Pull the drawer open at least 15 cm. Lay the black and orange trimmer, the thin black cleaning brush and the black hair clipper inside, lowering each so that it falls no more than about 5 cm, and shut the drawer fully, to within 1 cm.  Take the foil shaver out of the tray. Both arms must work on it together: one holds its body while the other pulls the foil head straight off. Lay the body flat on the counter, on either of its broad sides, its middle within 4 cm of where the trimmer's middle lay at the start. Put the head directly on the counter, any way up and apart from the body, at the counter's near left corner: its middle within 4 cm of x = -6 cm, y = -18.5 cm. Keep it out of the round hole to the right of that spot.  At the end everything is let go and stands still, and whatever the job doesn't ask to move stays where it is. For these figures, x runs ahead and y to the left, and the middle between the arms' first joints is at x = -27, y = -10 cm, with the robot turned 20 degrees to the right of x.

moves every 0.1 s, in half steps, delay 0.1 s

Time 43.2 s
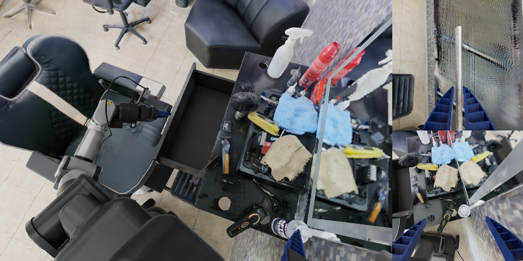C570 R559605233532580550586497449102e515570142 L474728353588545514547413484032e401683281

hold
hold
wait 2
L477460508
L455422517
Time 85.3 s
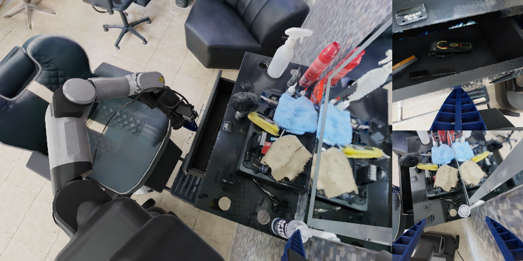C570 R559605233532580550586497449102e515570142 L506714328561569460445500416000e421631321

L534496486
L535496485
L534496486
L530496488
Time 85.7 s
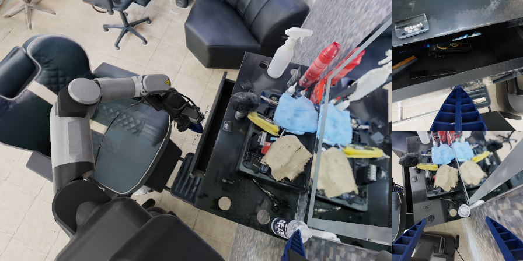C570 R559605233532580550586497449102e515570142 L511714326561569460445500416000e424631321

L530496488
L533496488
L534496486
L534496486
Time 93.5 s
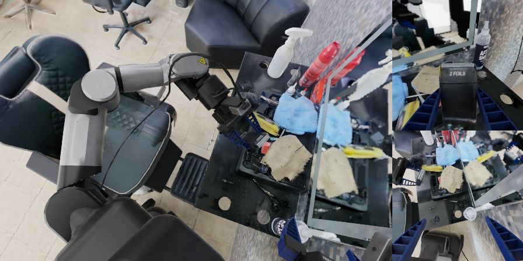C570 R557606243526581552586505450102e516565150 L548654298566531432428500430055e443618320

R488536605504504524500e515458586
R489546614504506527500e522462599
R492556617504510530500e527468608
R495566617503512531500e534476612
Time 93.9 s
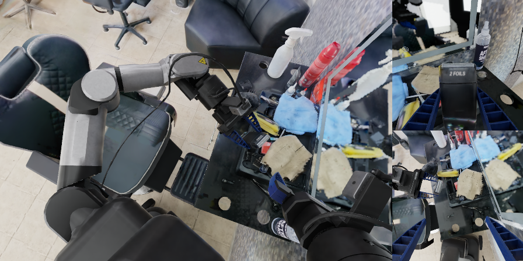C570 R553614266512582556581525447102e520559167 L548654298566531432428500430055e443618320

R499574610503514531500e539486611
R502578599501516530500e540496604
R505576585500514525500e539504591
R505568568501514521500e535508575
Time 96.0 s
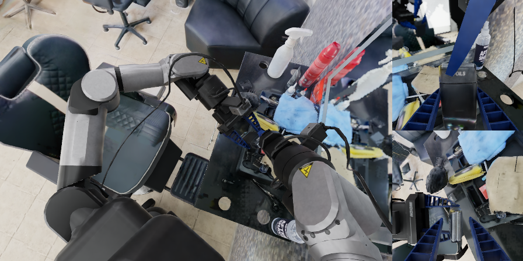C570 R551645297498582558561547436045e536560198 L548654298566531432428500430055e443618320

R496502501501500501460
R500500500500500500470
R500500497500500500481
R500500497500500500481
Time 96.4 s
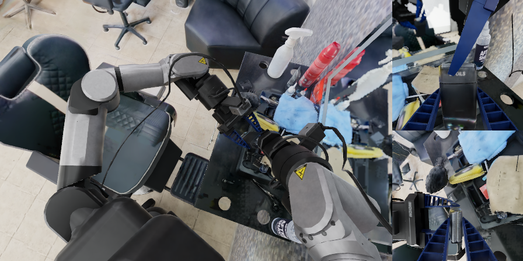C570 R550645297498581558561547437020e537560197 L548654298566531432428500430055e443618320

R500500500500500500481
R503494497
R504488493
R510474490
R514464489 L499502504
R502438465e505494442 L499506507
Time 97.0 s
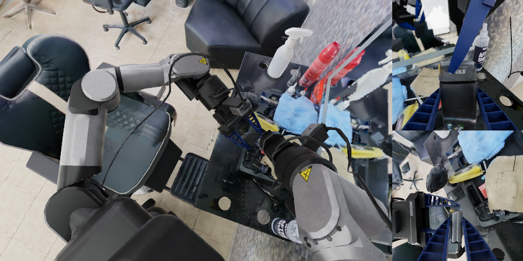C570 R552642295497582558561547437020e537559193 L548654298566531431428500431055e443618320

R485416442e494490414 L499504504
R471402433
R474404430
R486440460
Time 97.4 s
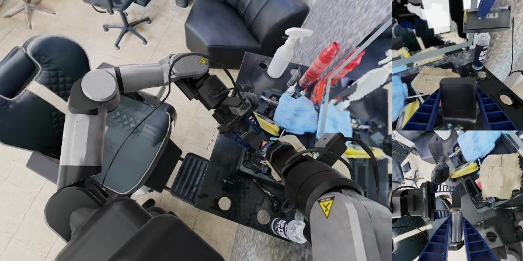C570 R548626281497582557561547436020e535558181 L548654298566531432428500430055e443618320

R497476491
hold
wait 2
R500506500499498496490e499500504
R499526501494488489490e500498514
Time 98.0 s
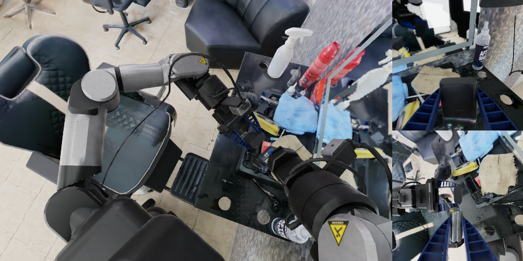C570 R548623280498581558562546437020e533558177 L548654298566531432428500430055e443618320

R493556501487474481490e504498530
R487588498482462473490e508500545
R480610494479448467490e511502554
R470626487475436466490e512504564
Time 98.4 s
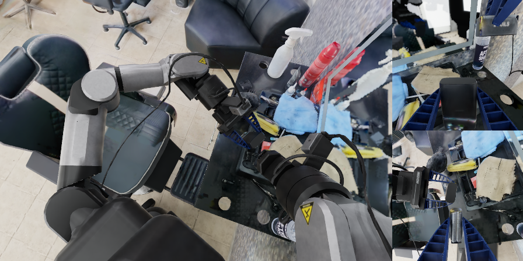C570 R546638280500587549585526454020e535558184 L548654298566531432428500430055e443618320

R461634480472426466490e515508572
R449638471473418470490e518514575
R437636464476412476490e521520575
R428630455478410483490e522524574
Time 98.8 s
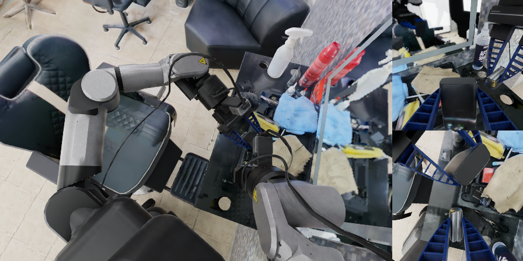C570 R537664276498594533600499508020e538560198 L548654298566531432428500430055e443618320

R420618450480412489490e522528571
R418602446484416496490e521530564
R418584446489424500490e519528554
R430564451491438503490e515526544
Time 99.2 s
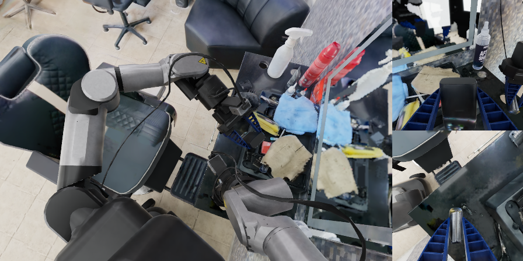C570 R522685266488597519577497564020e542565209 L548654298566531432428500430055e443618320

R441546460494452506490e511522534
R465528476497472503490e507514521
R485512487499490501490e503506509
R493504496
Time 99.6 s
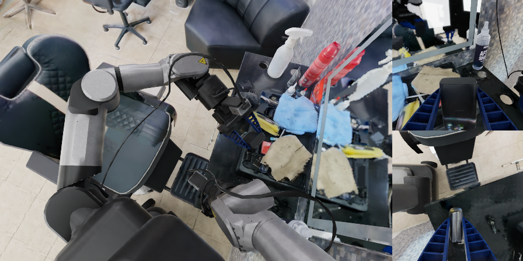C570 R514691261482597514560499580020e543568215 L548654298566531432428500430055e443618320

hold
hold
hold
R500512497
R500524497
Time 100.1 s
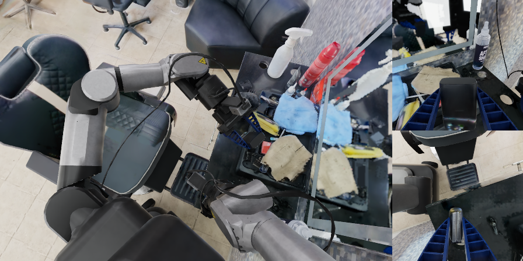C570 R513691261482597514560500580020e543569215 L548654298566531432428500430055e443618320

R500526494
R500518494
R499510496
R499506499499500501523
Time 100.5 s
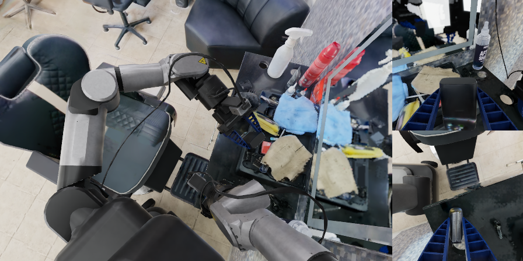C570 R514695261482597514560499580020e544570218 L548654298566531432428500430055e443618320

R499504499499500501523
R500502500500500500518
hold
hold
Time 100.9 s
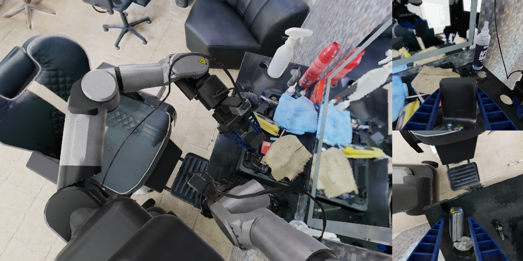C570 R514695260482597514560500580041e544570217 L548654298566531432428500430055e443618320

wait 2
R490454504
R480408508
R483428517
R493472510e514500486
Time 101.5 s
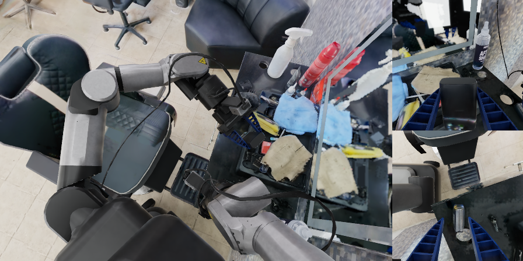C570 R511684261482597514560500580041e546568212 L548654298566531432428500430055e443618320

Re514506500
hold
hold
hold
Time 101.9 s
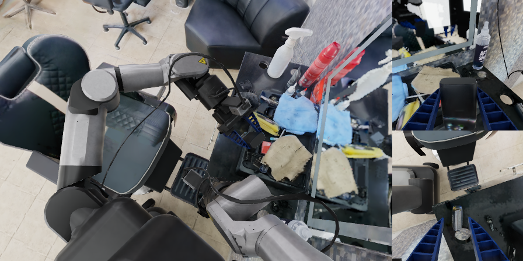C570 R511684261482597514560500580041e547568211 L548654298566531432428500430055e443618320

hold
L499504496501502501490e501498499
L493516482504506510490e507494499
L486530460508512520490e513488496
L479542445514516528490e518480493
L471554442519516537490e523476492
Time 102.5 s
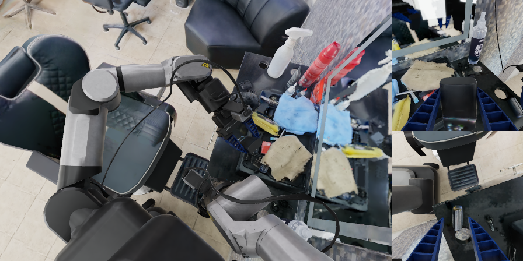C570 R511684261482597514560500580041e547568211 L545661293557543430425494435055e445616320

L462562447525516540490e526472489
L458566457532514541490e528468486
L455566474538510541490e531464483
L456560493543508539490e530462482
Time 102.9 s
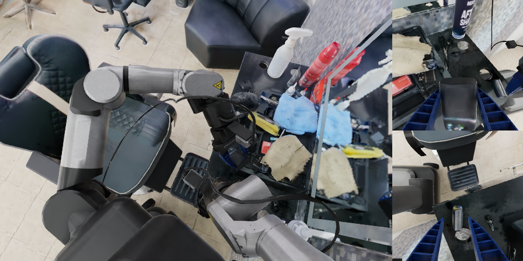C570 R511684261482597514560500580041e547568211 L536675285534572439423484438055e450610317

L460554511546504536490e530464479
L469542522546500527490e527466479
L477530531545498520490e521466479
L484518535542496515490e517470480
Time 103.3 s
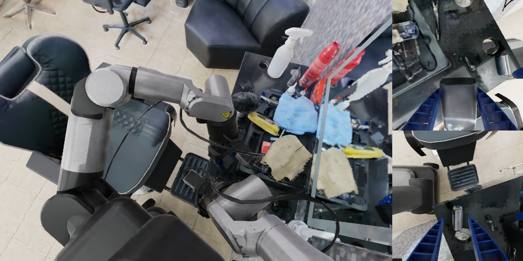C570 R511684261482597514560500580041e547568211 L529685290516593467427489432055e455604314

L493508532537496509490e514474483
L497502525527498504490e511480486
L498500516517500503490e507488490
L499500504507500501490e504494496
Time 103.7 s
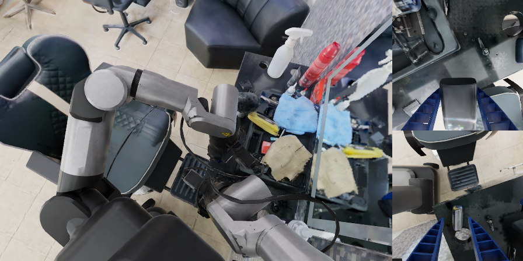C570 R511684261482597514560500580041e547568211 L528686296512598487430500429055e457600311

hold
hold
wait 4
L506510497
L513520496
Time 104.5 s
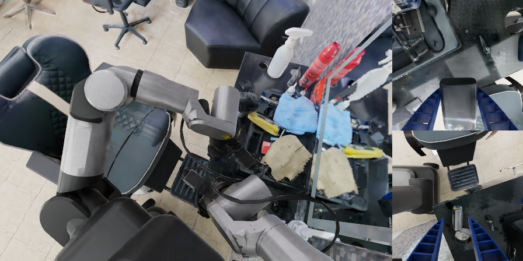C570 R511684261482597514560500580041e547568211 L529686295512598488429500429055e458600311

L514528497
L514528497e514534509
L509518497e507530510
L510518493
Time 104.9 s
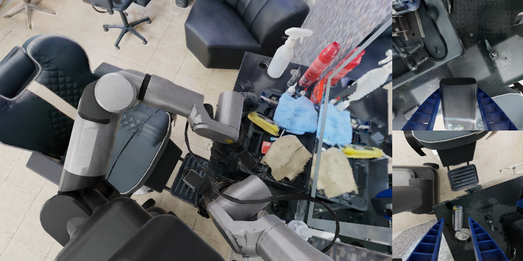C570 R511684261482597514560500580041e547568211 L531691295512598488429500429055e461603311

L513522496
L513528496
L514528497
L510518499
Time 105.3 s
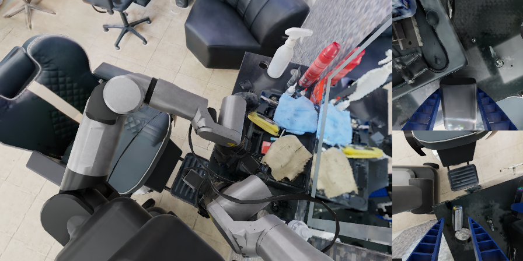C570 R511684261482597514560500580041e547568211 L534696294512598488429500429055e464606311

L503512500
L501510501
L500508500500500500516
L500504500500500500516
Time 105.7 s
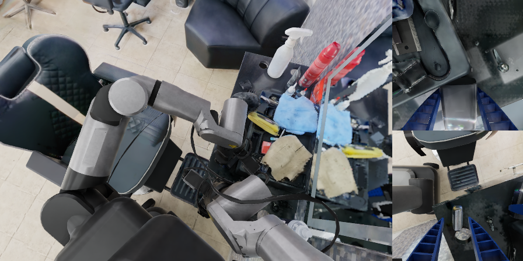C570 R511684261482597514560500580041e547568211 L535697293512598488429500429055e465608311

L499502501500500500514
hold
hold
hold
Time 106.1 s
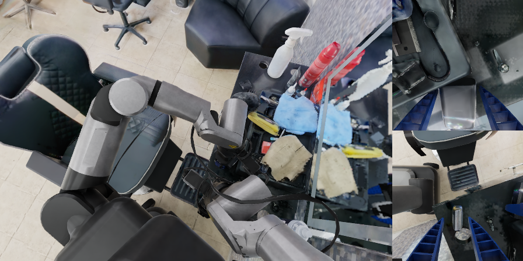C570 R511684261482597514560500580041e547568211 L535697293512598488429500429069e464607311

hold
L497470503
L493440504
L489404506
L482390507
L486404506
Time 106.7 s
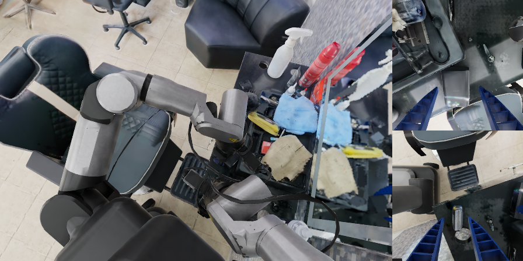C570 R511684261482597514560500580041e547568211 L531681295512599487429499429069e461602310

L490428504
L494464503e490494501
L501486501e497504503
hold
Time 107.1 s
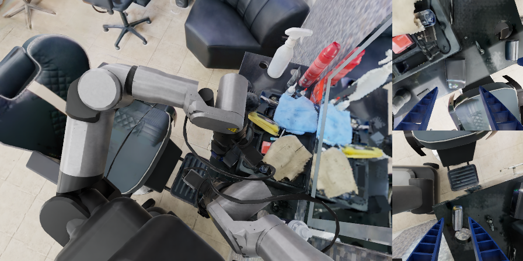C570 R511684261482597514560500580041e547568211 L530673295513598488429500429069e457598310

hold
hold
hold
hold
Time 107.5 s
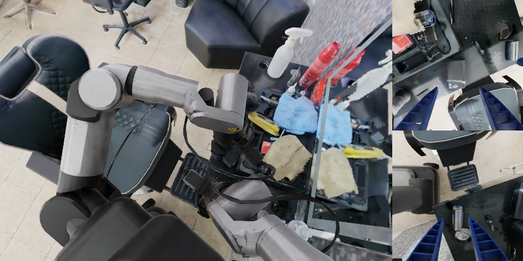C570 R511684261482597514560500580041e547568211 L530672295513598488429500429069e457598310

hold
hold
hold
hold
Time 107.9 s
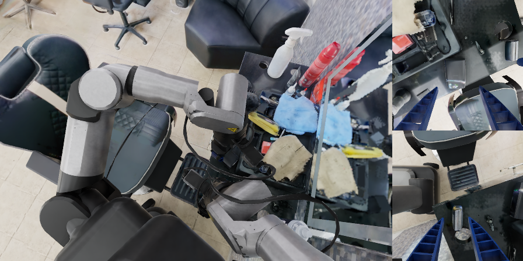C570 R511684261482597514560500580041e547568211 L530672295512598488429500429069e457598310

hold
hold
hold
hold
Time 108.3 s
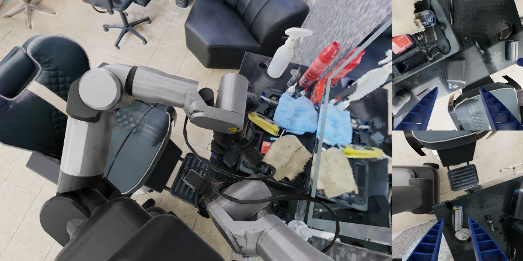C570 R511684261482597514560500580041e547568211 L530672295512598488429500429069e457598310

done
